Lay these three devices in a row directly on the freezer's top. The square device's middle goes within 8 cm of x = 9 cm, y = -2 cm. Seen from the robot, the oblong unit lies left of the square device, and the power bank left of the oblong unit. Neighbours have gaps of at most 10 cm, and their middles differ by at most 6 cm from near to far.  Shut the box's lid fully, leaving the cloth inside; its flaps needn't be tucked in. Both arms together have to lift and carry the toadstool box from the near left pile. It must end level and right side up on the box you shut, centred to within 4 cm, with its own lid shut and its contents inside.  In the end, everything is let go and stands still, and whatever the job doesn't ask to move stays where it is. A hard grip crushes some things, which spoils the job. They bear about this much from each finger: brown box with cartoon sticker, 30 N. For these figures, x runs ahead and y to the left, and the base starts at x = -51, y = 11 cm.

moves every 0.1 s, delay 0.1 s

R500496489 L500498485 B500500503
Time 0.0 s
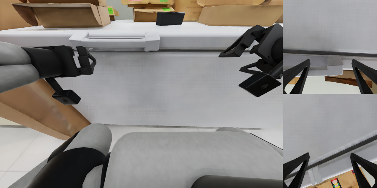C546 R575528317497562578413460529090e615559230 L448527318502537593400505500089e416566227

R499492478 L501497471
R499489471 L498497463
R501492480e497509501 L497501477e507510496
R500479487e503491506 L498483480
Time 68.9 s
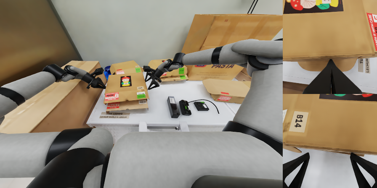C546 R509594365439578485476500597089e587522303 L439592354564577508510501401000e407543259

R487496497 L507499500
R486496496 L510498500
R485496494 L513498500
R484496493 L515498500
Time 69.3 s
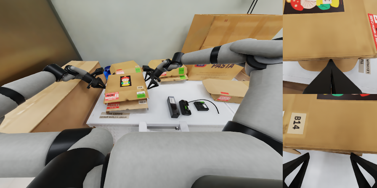C546 R508594366439578486478500598089e586522303 L439592355563577509512501401000e407542260

R484496491499497502500 L514499499
R483495490499496502500 L515499498500503499500
R482495489499496502500 L517498498500503499500
R481495489499496502500 L518498498500503499500
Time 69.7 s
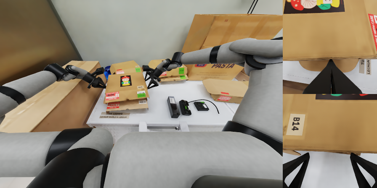C546 R508594367440579488480499598089e585522304 L439592355563577509513501401000e407542260

R481495488499496503500 L517498497500504499500
R481495487499495503500 L516498496500504499500
R480495486498495503500 L516498496499504499500
R480495486498495503500 L516498496499504499500
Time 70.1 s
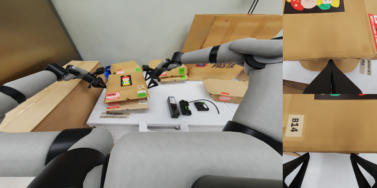C546 R508594368440579489481499598089e585521304 L439592356562578510514501401000e407542260

R481494486498495503500 L516498496500504498500
R480495485498495503500 L516498496500504498500
R480494485498495503500 L516498496500504498500
R480494485498495503500 L516498496500504498500
R480480485498495503500 L515484496500504498500
R479465485498496504500 L516469496500504499500
R485456484498496504500 L525460497500505498500
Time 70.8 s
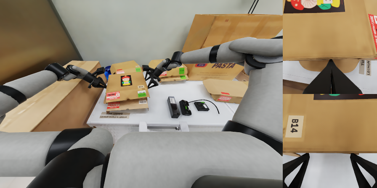C546 R508594368441580489482501598089e585520303 L440592355562578509515499401000e407541260

R491448488501497505500 L532452503503506499500
R503460487501499505500 L546464504503508498500
R510474485500499505500 L555477503502510499500
R509483486499499505500 L555487500501510498500
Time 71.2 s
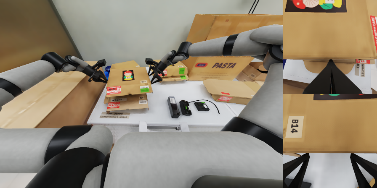C546 R515583367441580491486500599090e590515298 L446581357562578509514500401000e408537262

R510483486500498505500e521502485 L555488497500511498500
R512481486501498505500e522502482 L557487498500511498500
R510482487501498505500 L556488497500511498500
R510482487500499505500 L556489496501511498500
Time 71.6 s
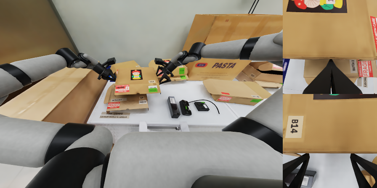C546 R529583366440580494492501600090e599517292 L459580360563578506509500400000e411531269

R511481487501498505500 L556489495501511498500
R510481488501498505500 L555489495501511498500
R497482490501497505500 L543490492500510498500
R492482490501496504500 L538491492500509497500
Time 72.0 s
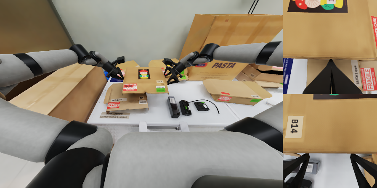C546 R541583364440580497498502600090e606519286 L471579363562578504505501400000e415526275

R493482491502496504500 L538489492500508497500
R495482491502496505500 L540488492501509497500
R492482491502496505500 L537488492501509497500
R490483492501495504500 L533489491500508497500
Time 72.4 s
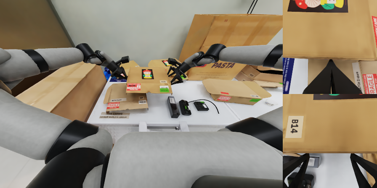C546 R546582364439579499500502600090e609520283 L476579364562579503503501400000e417524278

R489482492501495504500 L532489491500508497500
R488483492502495504500 L531489491501508497500
R488483493502496504500 L531488491501507497500e508487507
R488484492501495504500 L530489491500507496500e508487507
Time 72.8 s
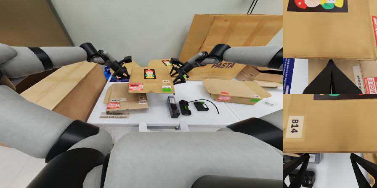C546 R550582363439579499501502600090e611521281 L480579364562578501502500400000e419523280

R487485492501495504500 L530489490500508497500
R484485493501495504500 L527488490501508497500
R481484494502495504500 L523488490501507497500
R481484493502495504500 L522487490501507497500
